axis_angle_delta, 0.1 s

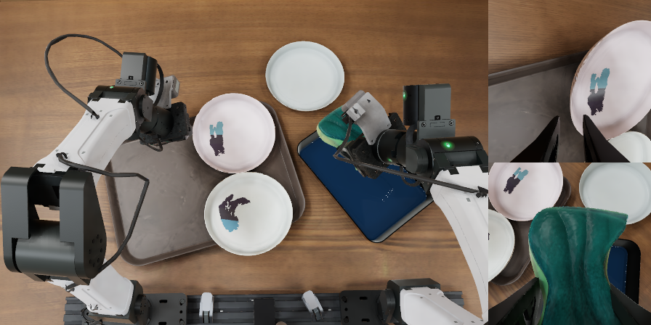R 299 -171 163, 41 40 -82, 68 -73 -2, 51. L 362 159 77, 17 -34 -92, 5 -93 36, 22. Camera 32 24 890, 30 1 -95, -2 -100 -1

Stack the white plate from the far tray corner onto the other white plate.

right position: 0.0 0.0 0.0; rotation: -0.15 -0.32 -0.94 0.1; gripper: 4.7
left position: 0.1 -0.9 -2.6; rotation: 0.17 0.96 0.21 2.0; gripper: 2.3
